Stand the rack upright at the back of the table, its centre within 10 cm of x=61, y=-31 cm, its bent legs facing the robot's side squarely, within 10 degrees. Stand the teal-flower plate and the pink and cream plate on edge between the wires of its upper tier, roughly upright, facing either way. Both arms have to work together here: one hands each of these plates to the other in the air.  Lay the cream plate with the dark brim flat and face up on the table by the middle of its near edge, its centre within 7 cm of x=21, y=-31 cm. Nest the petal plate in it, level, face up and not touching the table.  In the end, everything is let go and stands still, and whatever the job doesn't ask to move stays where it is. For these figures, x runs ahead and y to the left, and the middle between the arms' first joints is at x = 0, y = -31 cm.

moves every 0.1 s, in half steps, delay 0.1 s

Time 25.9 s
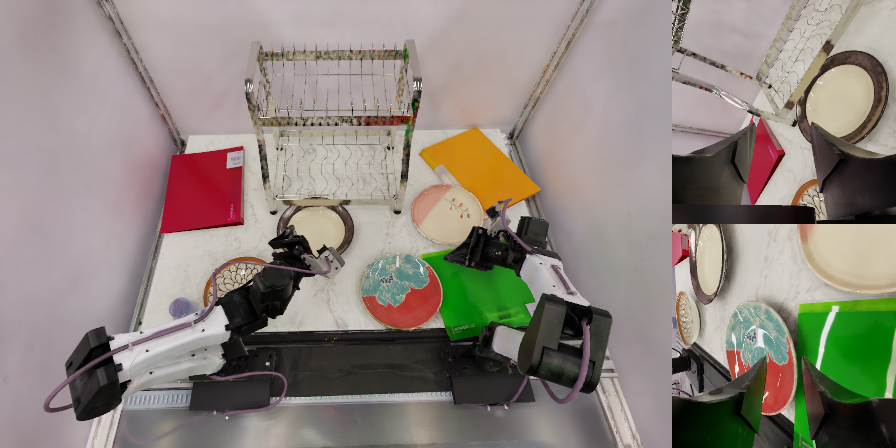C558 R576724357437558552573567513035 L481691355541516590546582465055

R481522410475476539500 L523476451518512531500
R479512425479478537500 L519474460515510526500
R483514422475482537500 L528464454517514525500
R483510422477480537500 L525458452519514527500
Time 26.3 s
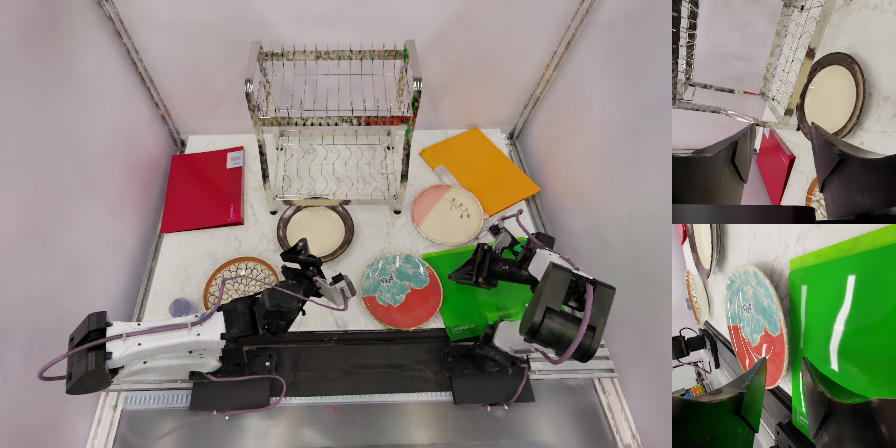C558 R576730347428557540565576508035 L485691349546518587530589466055

R484500440482486534500 L519464462516510519500
R484496448482490536500 L527468458514514522500
R480488461488494533500 L522474465514508520500
R481488465486496533500 L525474463514510520500
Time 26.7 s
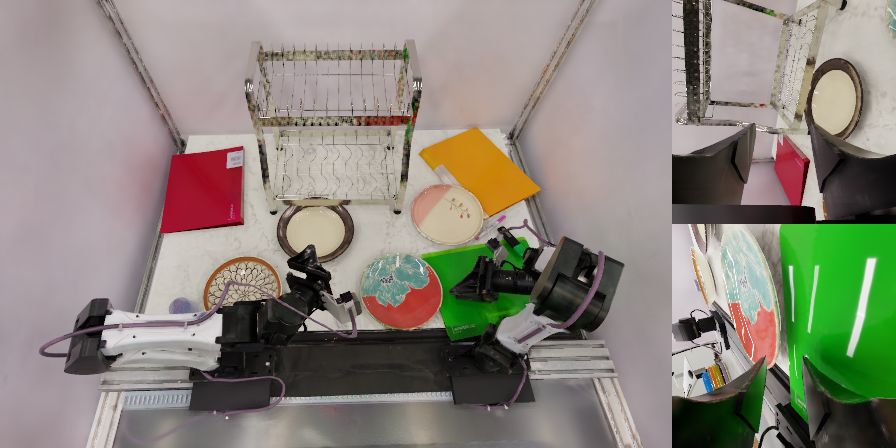C558 R576734339421553530557582504035 L489686341551518584516594470055

R483484473487500529500 L522478467511510514500
R484478483492500524500 L514480479508506509500
R484476493496502519500 L513482483507504505500
R485476497496502519500 L515476483506504499500
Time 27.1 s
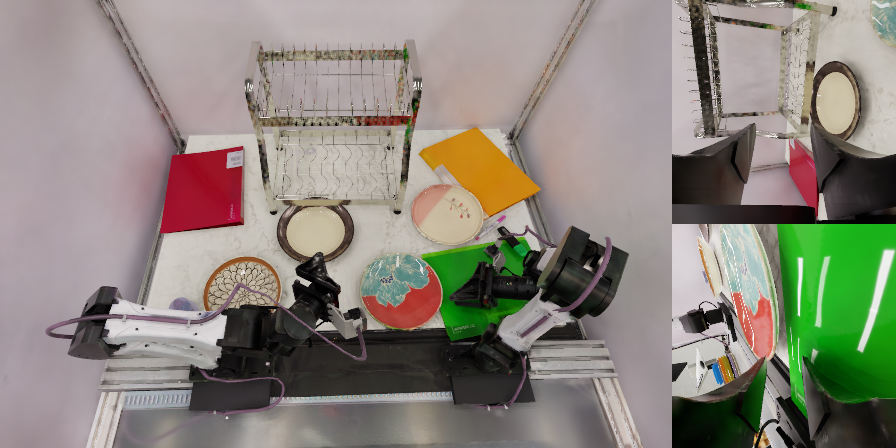C558 R576735337418550528553585502035 L493685336555521581505596472055

R485476497494504520500 L515480485506504499500
R485476497494504520500 L514480487504504497500
R485476499494504520500 L514480489504504497500
R485474499496504519500 L514480487503504495500
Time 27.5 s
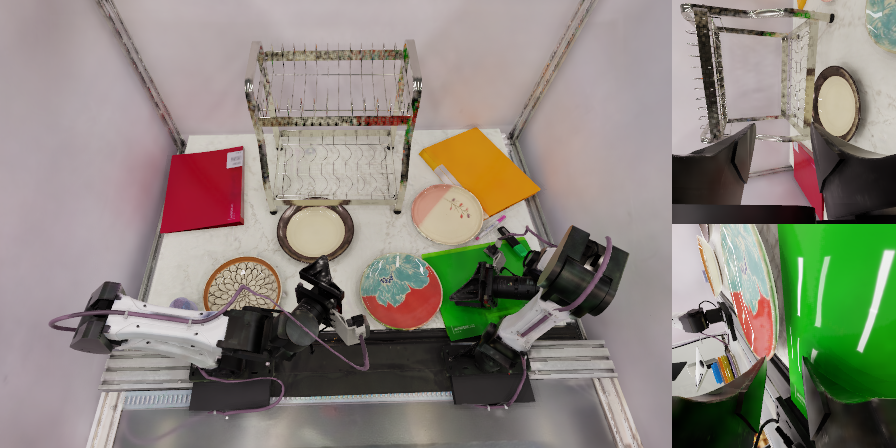C558 R576735337418550527552585502035 L495684334558521579503596473055

R485476499495504517500 L516482487503504495500
R489480498496504513500 L510484490
R491486498496504509500 L507486497
R496492499497502507500 L504486499503500495500
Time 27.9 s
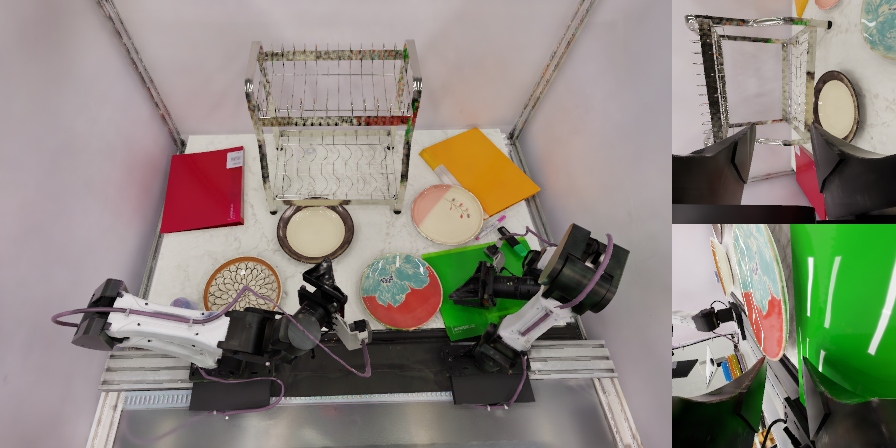C558 R575733337415545528546589500035 L497683332559521578501596473055

L502486500503498493500
L502486500503498493500
L502486500503498493500
L504486499503500493500
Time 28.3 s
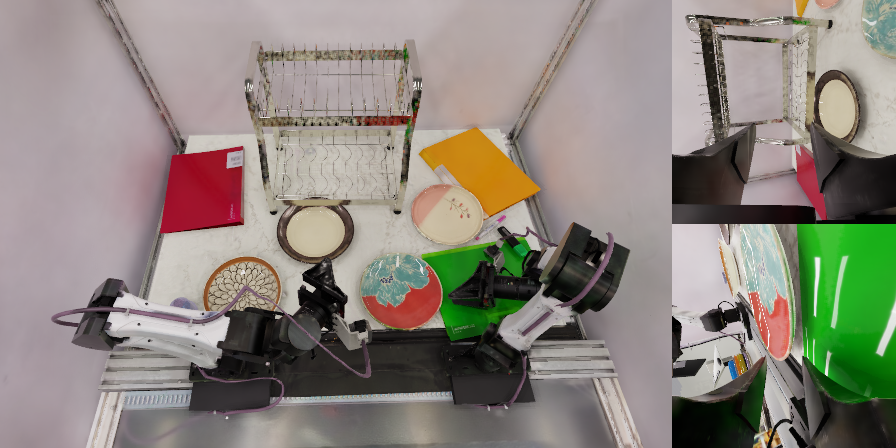C558 R574732337414543528544590499035 L497683332559521578501596474055

L504488499501500494500
L504490499501500494500
L504494499
L504496499
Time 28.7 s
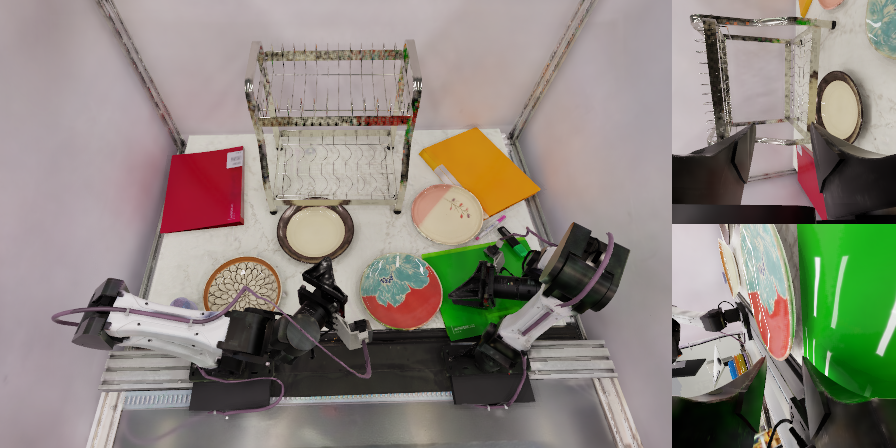C558 R574732337414543528544590499035 L497681332559519578503597475055

hold
hold
hold
hold
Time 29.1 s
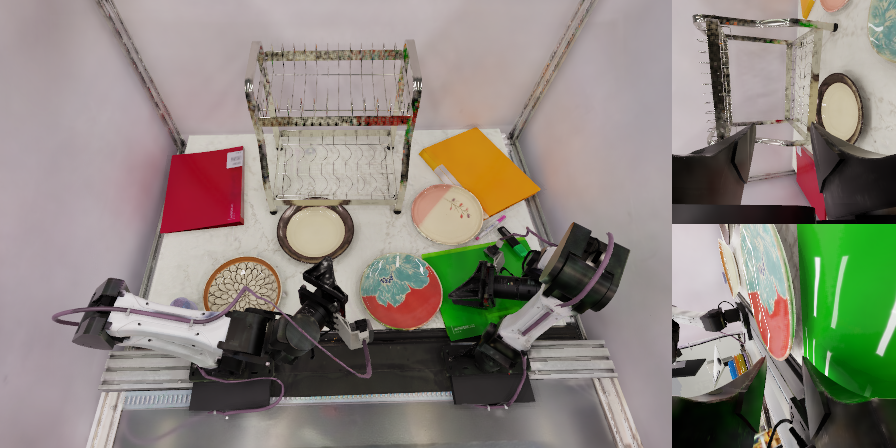C558 R574732337414543528544590499035 L498681332559518578504597475055

R484514521503506495500
R471524540507510495500
R467524541507512497500
R460518538506512501500
R462514538505512503500
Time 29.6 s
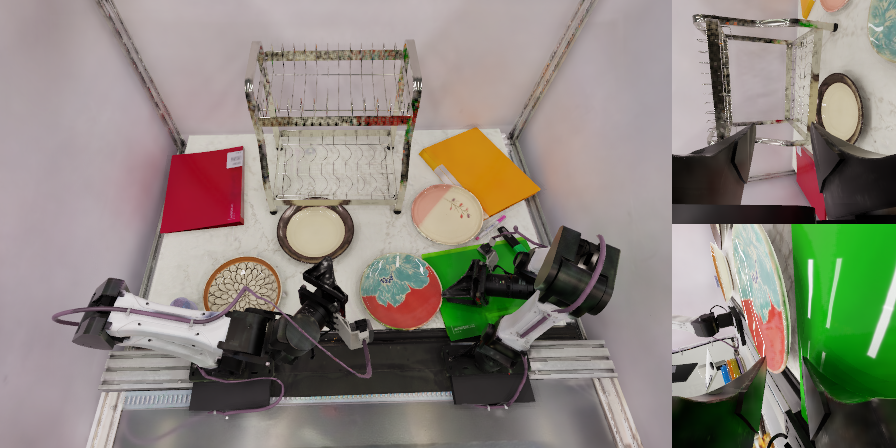C558 R571736340416546531548588500035 L498681332559518578504597475055

R469508528505508503500
R469504518503504504500
R474504511503502504500
R469506500
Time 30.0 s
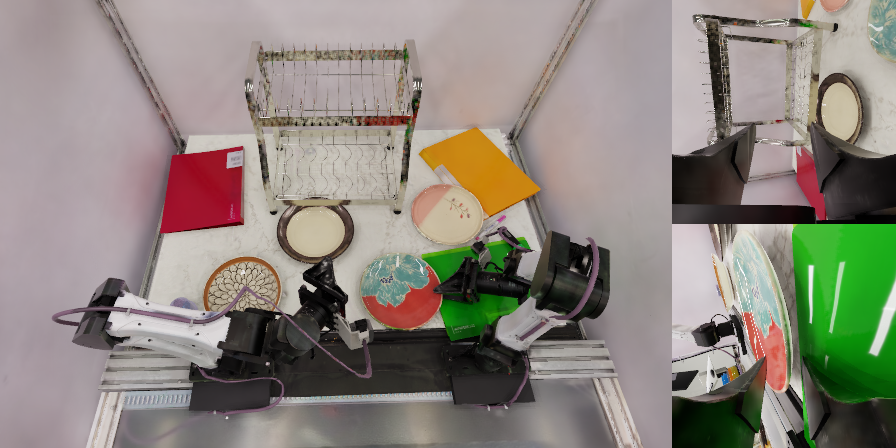C558 R566737343416545532547588499035 L498681332559518578504597475055

R473506495500498502500
R481504497
R490504500
R495504497500500498500
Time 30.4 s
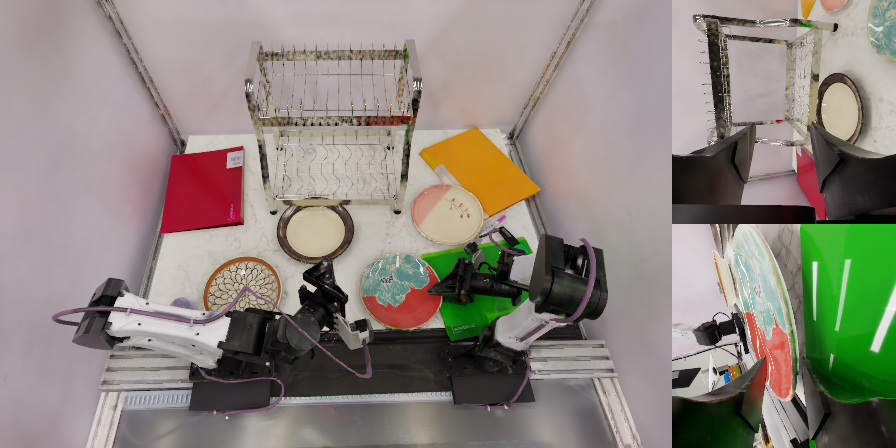C558 R563738342415544531546589499035 L498681332559518578504597475055

R497506494504498497500
R497506496507496495500
R499512496505496495486
R501518496504498497486
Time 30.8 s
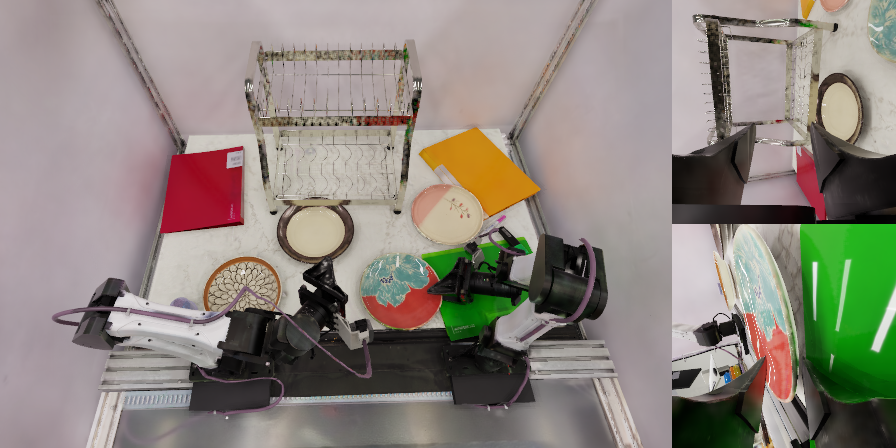C558 R563738342416544531546589499032 L498681332559518578504597475055

R501518496504498497490
R501516494502498498489
R501512496502498500489
R501510496502500500480
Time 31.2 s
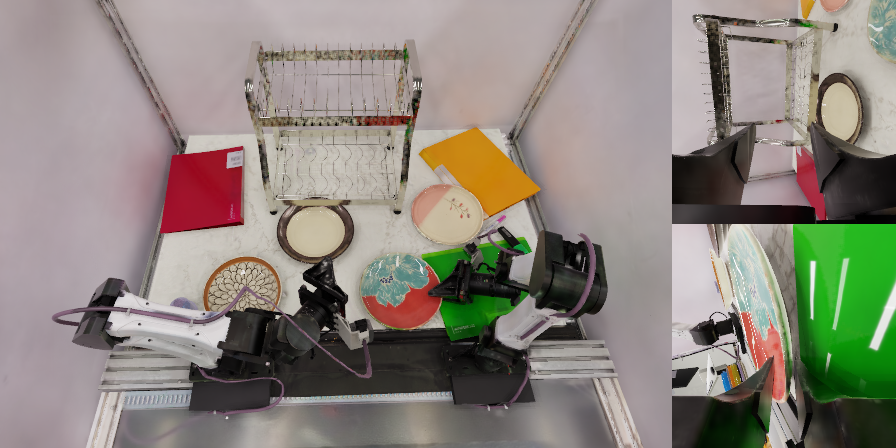C558 R563739342416545530547588501013 L498681332559518578504597475055

R499508496500500500487
R500504498502500500493
R500502498502500500493
R498502498502500500493
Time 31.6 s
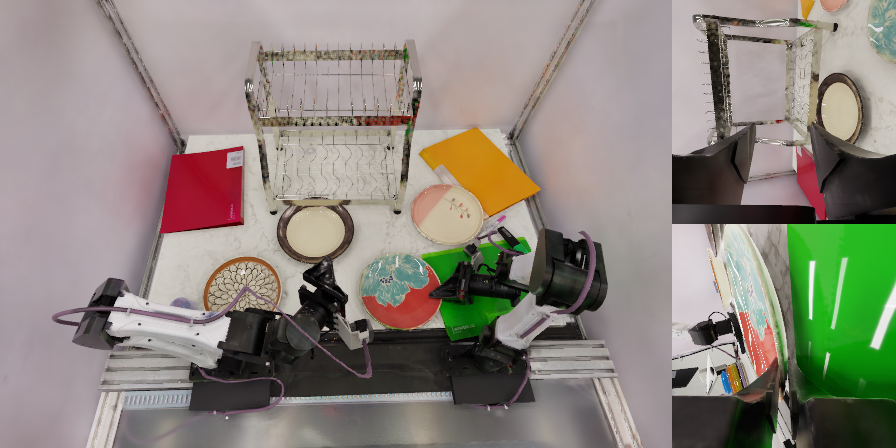C558 R563740341416545530547589499008 L497681332559518578503597475055

hold
hold
hold
hold
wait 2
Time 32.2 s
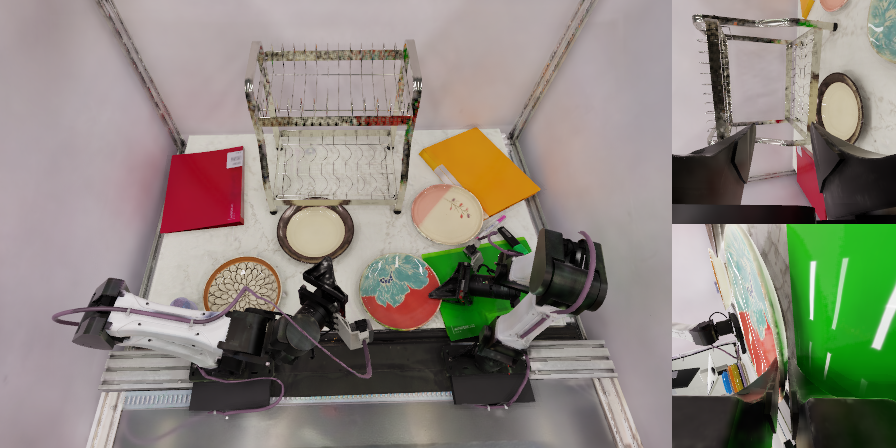C558 R563740341415544530546589499008 L497681332559519578503597475055

hold
hold
R498482490492500502493
R494462481485500505493
R495436483483502505493
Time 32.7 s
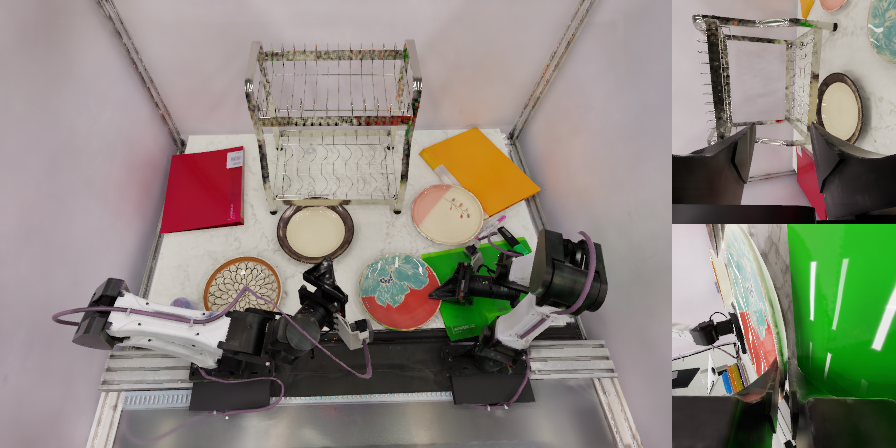C558 R563739341416545530547588499007 L498681332559519578503597475055

R493414487481504508493
R491392504481506508493
R485372517482508512493
R470360534482508514493
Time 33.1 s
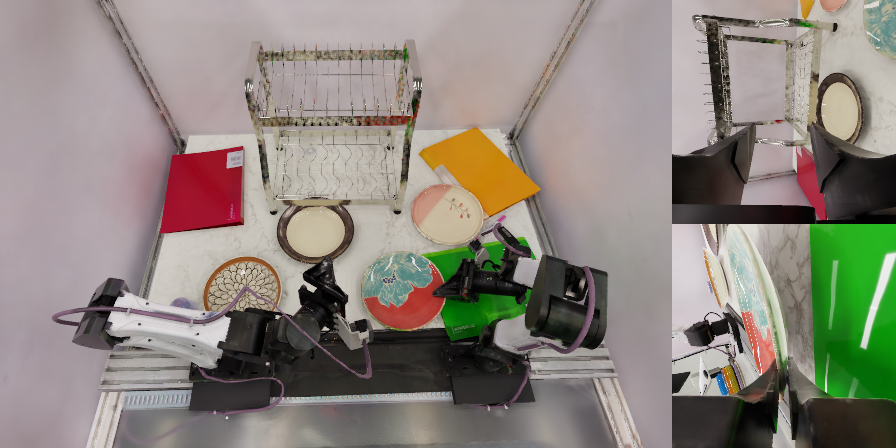C558 R565730342421552532555584500007 L498681332559519578503597475055

R457354543485508515493
R436354547481504516493
R424354549480502514493
R414354551478500512493
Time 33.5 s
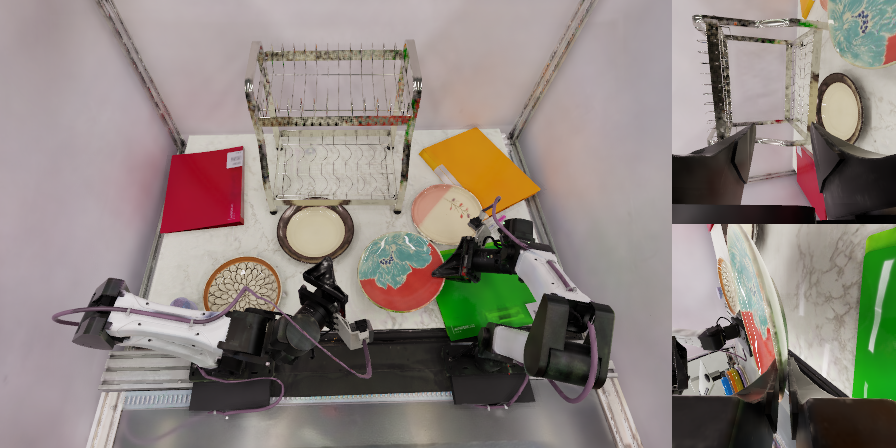C558 R559714349422554530557582501007 L498681332559519578503597475055

R412356551476500513493
R417360555478500510493
R421368556480500510493
R429378554490498510493
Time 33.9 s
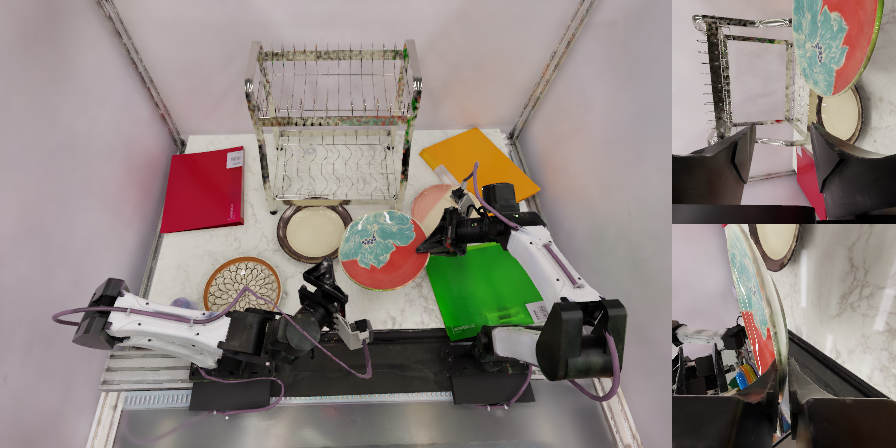C558 R547697357421557523559581499007 L498681332559519578503597475055

R432382550498494511493
R451408532498496513493
R469432518498498513493
R483452505496500513493
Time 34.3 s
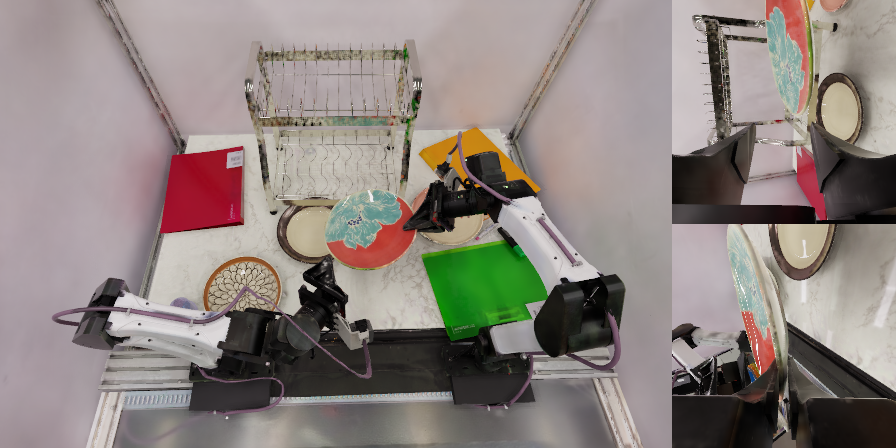C558 R540687363421558521559581501007 L498681332559519578503597475055

R486458501496500513493
R485456505501500514493
R483454507503500514493
R483456507503498514493
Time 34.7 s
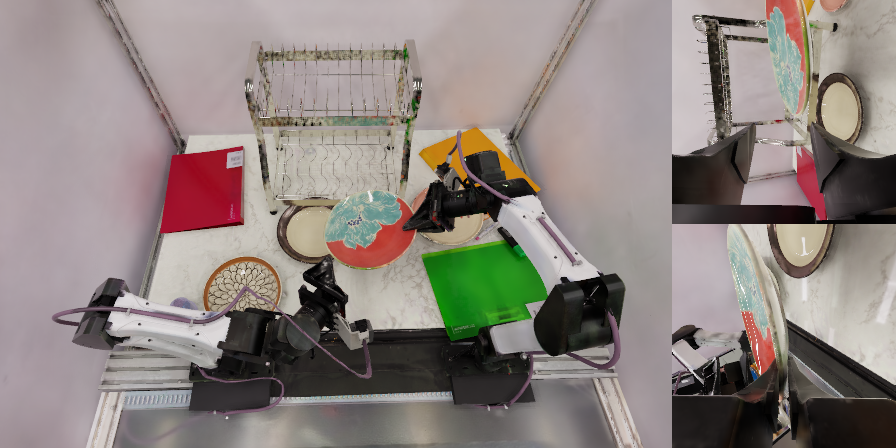C558 R540687363422559521559580497007 L498681332559519578503597475055

R485462505505496513493
R488474500502496512493
R489488496502494508493
R493494495501496506493
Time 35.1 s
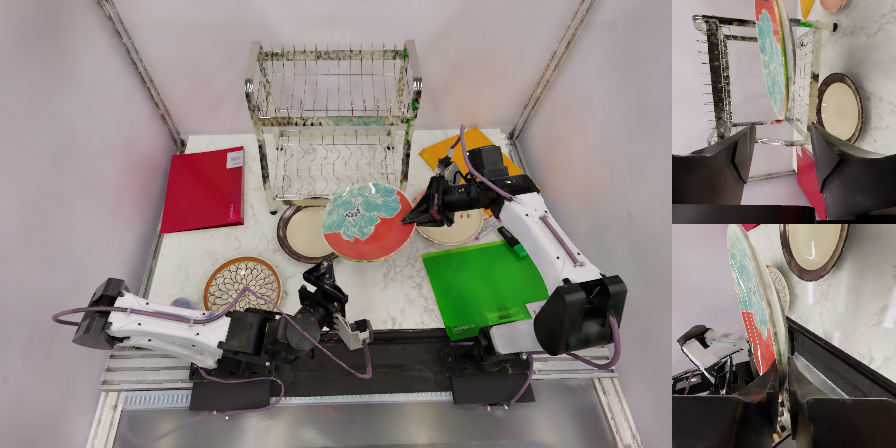C558 R539683364419555522556583498007 L498681332559519578503597475055

R496498499
hold
hold
R502504500
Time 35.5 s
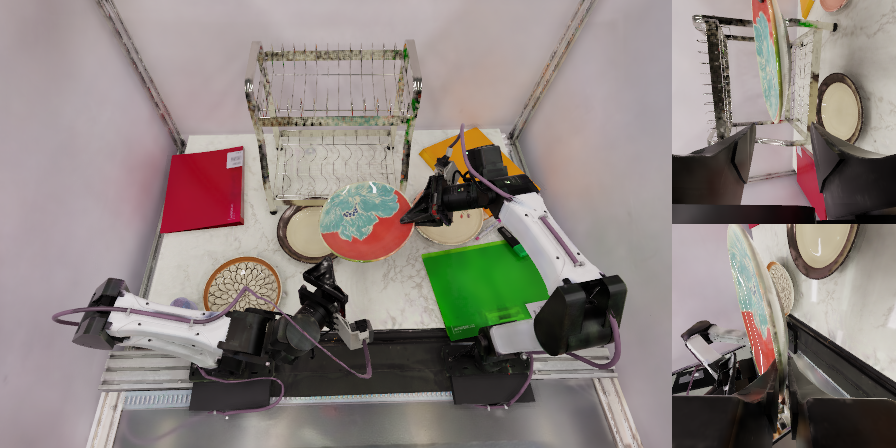C558 R538682364418553521554584500007 L498681332559519578503597475055

R502506500
R502506500
R502506500
R502506498
R502506498
R502506498
R502506500 L520498521499506496500
R502506500 L542494539500510492500
R502504500 L551496553500508492500
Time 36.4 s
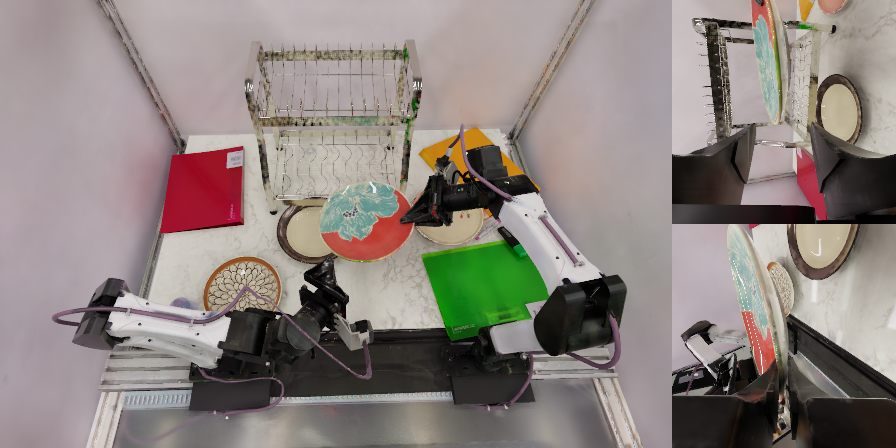C558 R538682364418553521554584500007 L499682334560519577503597474055

L552500557502506491500
L550500549502508491500
L545496542502508489500
L537492534502506487500
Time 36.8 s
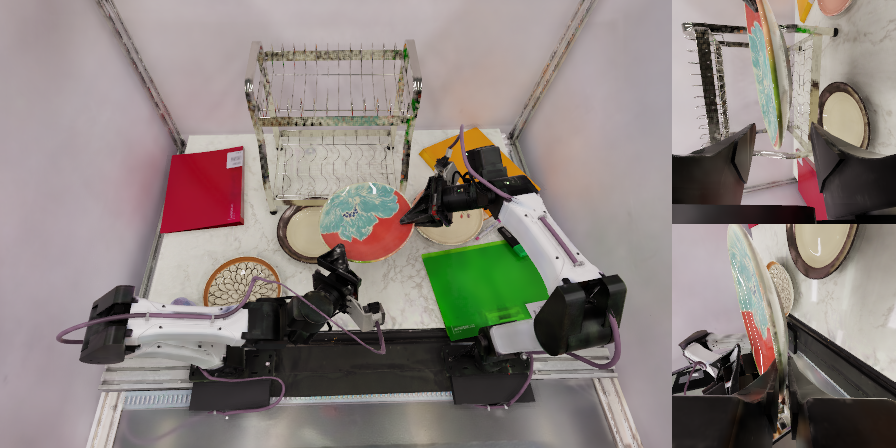C558 R538682363418553521554584499007 L505685343560521577501596473055

L530490527502504489500
L523488522502502489500
L518486521502500489500
L514486522502500489500
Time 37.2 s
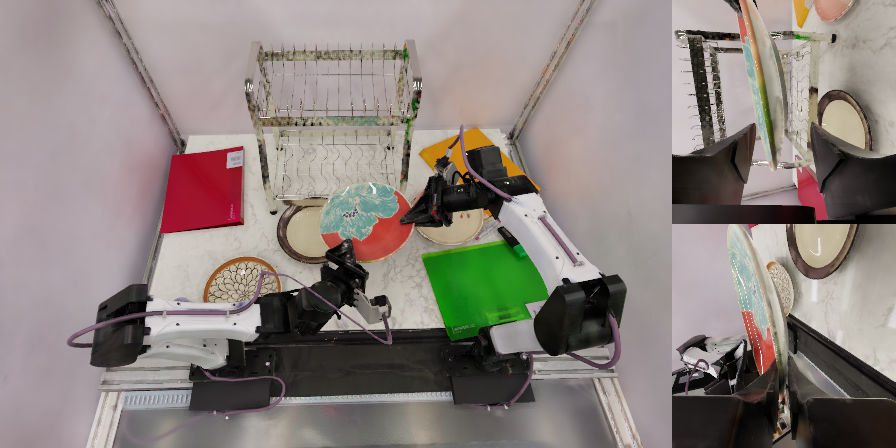C558 R538682363418553521554584499007 L508687346561521576500596473055

L512488522502498491500
L510488522502498491500
L509486517502498491500
L505484513502498491492
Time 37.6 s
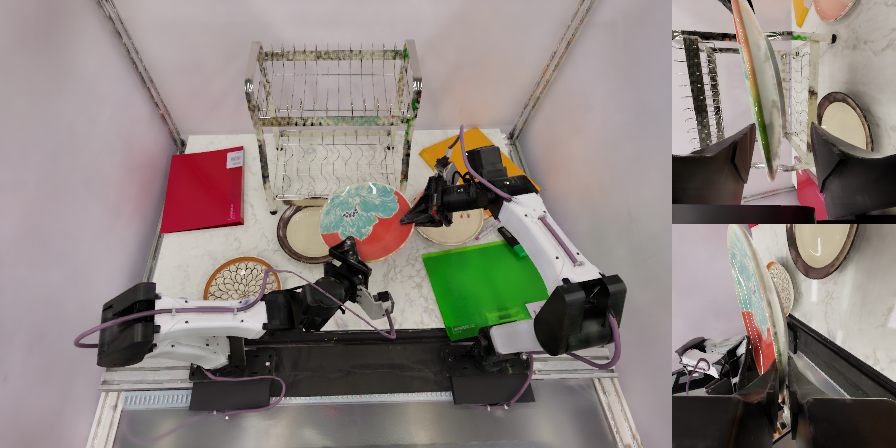C558 R538682363418553521554584499007 L510688348560522577500596472055

L500484510502496491492
L498482511502496491485
L498484511502496491490
L498484511502496491493
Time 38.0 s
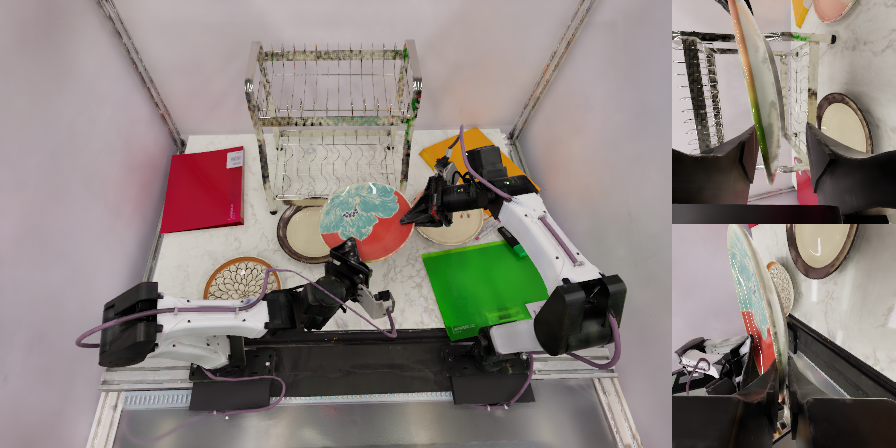C558 R538682363418553521554584499007 L510688348560522577500596472039

L498484511502496491500
L500484508502496491500
L500484508502496491500
L500486508503498493491
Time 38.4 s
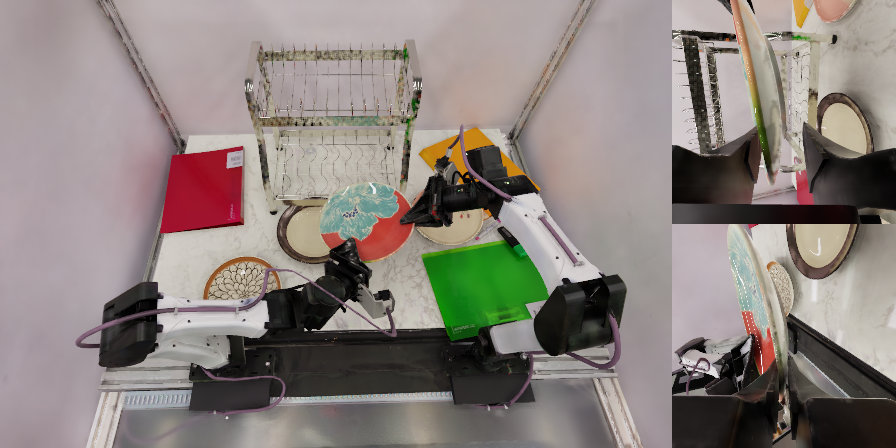C558 R538682363418553521554584499007 L510688349560521577502596473039

L499488506501498496491
L499492504502498498494
L500496500
hold
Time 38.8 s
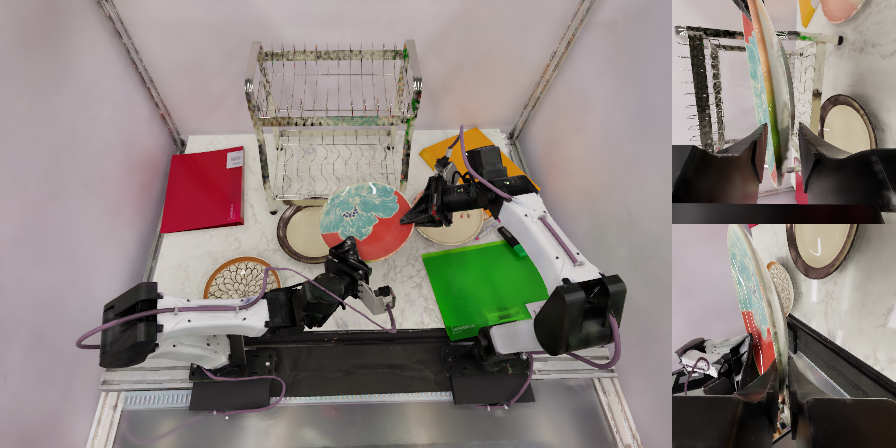C558 R538682363418553521554584499007 L510686350560519578505596473031

hold
L498504498500500502470
L498504498500500502470
L500500498500500500481
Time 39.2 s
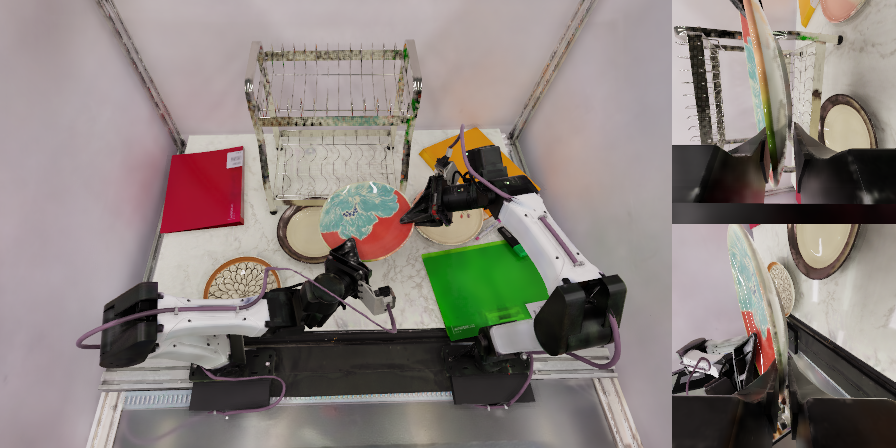C558 R538682364417552521554584502007 L510687350559521578502596473014

R502504498495502497493 L500492498501500496488
R502504498495502497493 L500492498501500496488
R504504497495502497493 L500492500501500496488
R502504498495502497493 L498492500
R502504498495502497493 L498492500
R502504498495502497493 L500494500
R502504498495502497493 L500494500
R502504498495502497493 L500494500
R502504498 L498494500
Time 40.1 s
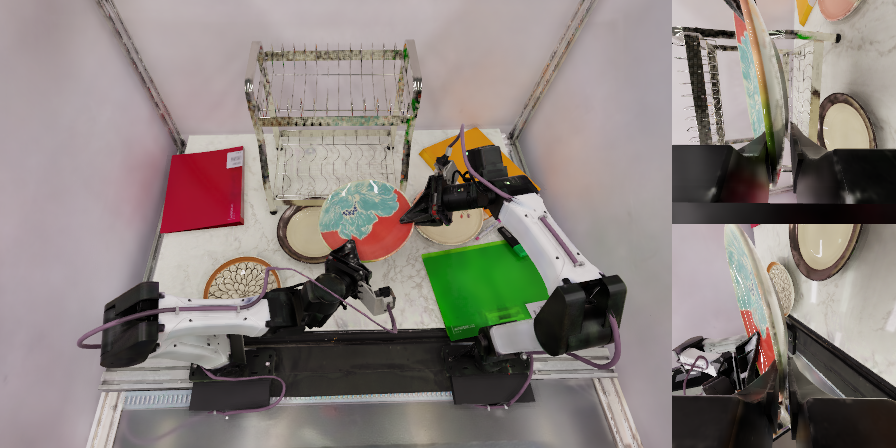C558 R538682364417552521554584502007 L510687350560521578502596473013

L498494500
L498494500
L498494500
L498492500
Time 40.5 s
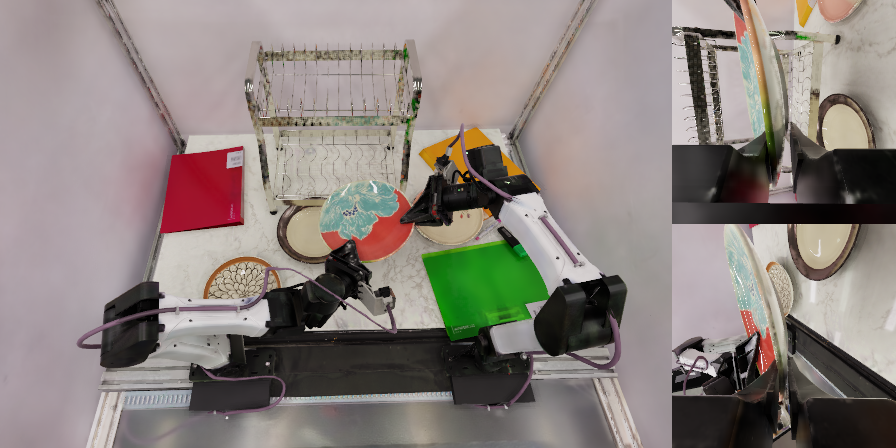C558 R538682364418553521555584502007 L510688350560520578503596473013

L498492500
L498492500
L498494500
R502504500496502501535 L498494500
R502504500496502501535 L498494500
R502504500500500500531 L500494500
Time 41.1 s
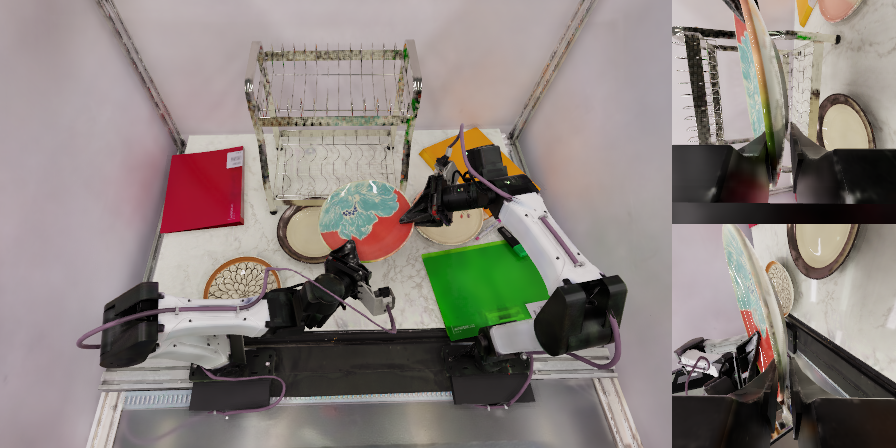C558 R538682363418554520554584496039 L509687350560520578503596473013

R501502506508498500500 L500496502
R500500508510496500500
R500500508510496500500
R500500508510496500500 L504498499
R500504492506492499500 L504498499
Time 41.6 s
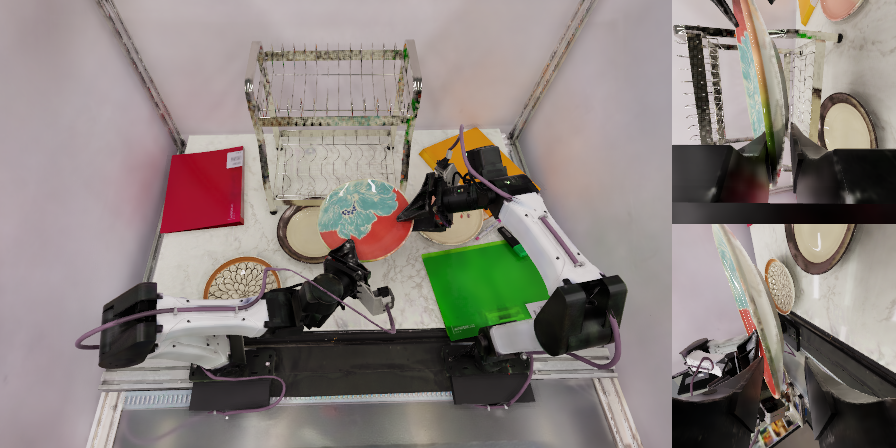C558 R538682363418554520554584496041 L509687350560520578503596474013

R501508473500486500500
R526492465498488500500
R549476458494490501500
R552470464494494501500
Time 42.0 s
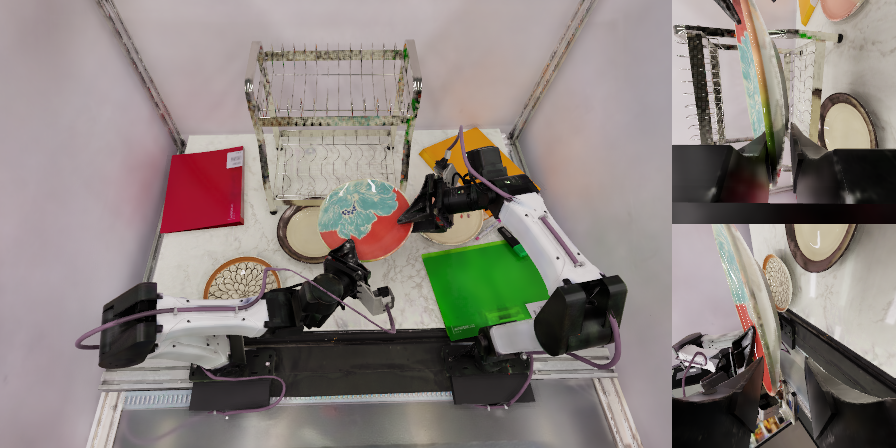C558 R541683361418555517555583499041 L509687350560519578503596474013

R560458482502502500485 L504500499
R562456494506508499485 L504502499498502498490
R573454506510514498489 L504504499
R558462503508512498500 L504504499
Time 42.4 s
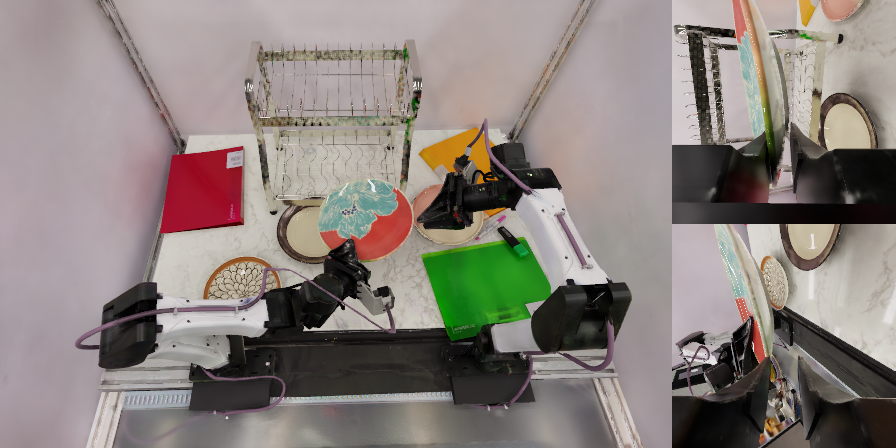C558 R552678362420555524556583498027 L509687350560519578503596474013

R547496501504520497500 L504492499495502495490
R541530500500530498500 L504478501494502489490
R530534498500526498500 L504478501494502489490
R540548509499536496500 L505454505494502481490
